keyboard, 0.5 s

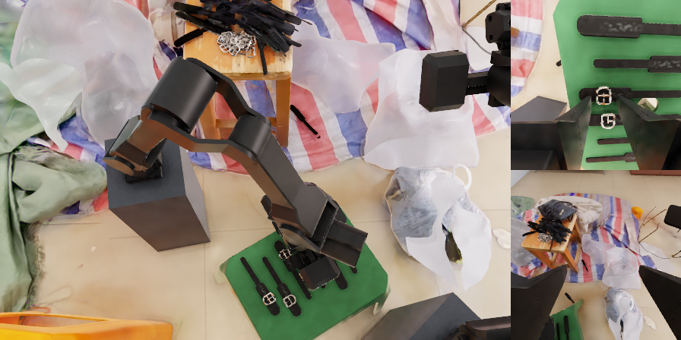R 264 460 332, -10 65 76, 99 0 13, 86. L 66 837 183, 6 100 4, 46 1 -89, 31. Camera 742, -2 93 37, 100 2 0

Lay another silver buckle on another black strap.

L> a2 r25
